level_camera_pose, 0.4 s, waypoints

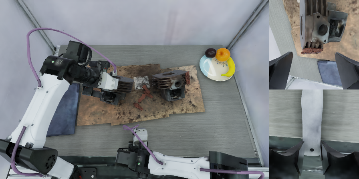R 2 820 51, -8 92 39, 100 8 1, 32. L -153 600 338, 48 84 25, -18 37 -91, 86. Camera 842, -1 90 44, 100 1 0
R501705263492592539600508501032 L462650335548584525482537409086

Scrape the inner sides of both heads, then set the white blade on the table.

R504708263499591541600501500054 L465654334549585518474534410087
